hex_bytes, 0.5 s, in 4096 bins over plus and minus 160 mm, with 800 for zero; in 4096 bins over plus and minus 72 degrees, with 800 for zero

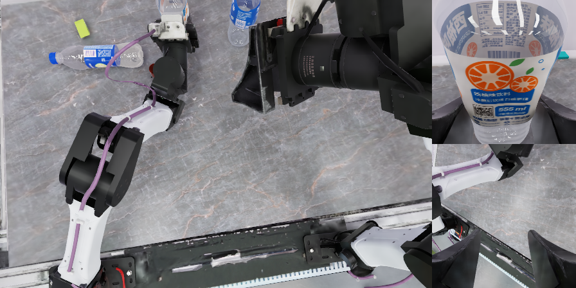R 62 394 157, -62 70 35, 76 44 47, 55. L -82 649 433, -2 -13 99, 100 -5 1, 53. Camera 741, 2 98 18, 100 -2 0

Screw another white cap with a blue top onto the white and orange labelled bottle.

7FC7FB8028008008005D57CA82D7FB7F07F2806DAE
